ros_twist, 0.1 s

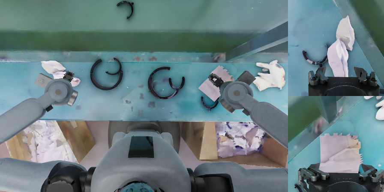R 298 -360 77, 13 -11 -98, -67 -74 -1, 103. L 310 364 76, 15 27 -95, 89 -46 1, 73. Camera 286 -14 1066, -4 1 -100, 0 -100 -1

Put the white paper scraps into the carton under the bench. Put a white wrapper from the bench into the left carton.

right_twist: {linear: {x: 0.010, y: -0.017, z: -0.103}, angular: {x: 0.00, y: 0.00, z: 0.00}}
right_gripper: {position: 0.103}
left_twist: {linear: {x: 0.017, y: 0.038, z: -0.105}, angular: {x: 0.01, y: -0.05, z: 0.14}}
left_gripper: {position: 0.070}
